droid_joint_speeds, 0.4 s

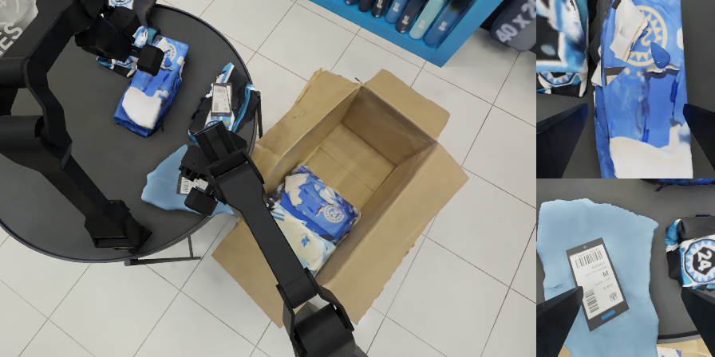R joints 63 137 120 -42 -15 -31, 232 229 84, 0 56 -83, 99 11 8, 86. L joints 34 113 93 -56 4 22, 365 542 111, 25 8 -96, 21 -98 -3, 86. Camera 147 0 753, 21 14 -97, 55 -84 0

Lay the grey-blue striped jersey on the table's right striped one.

[-0.01, -0.01, -0.03, 0.03, 0.00, 0.00, 0.00, 0.00, 0.00, 0.00, 0.00, 0.00, 0.00, 0.00]
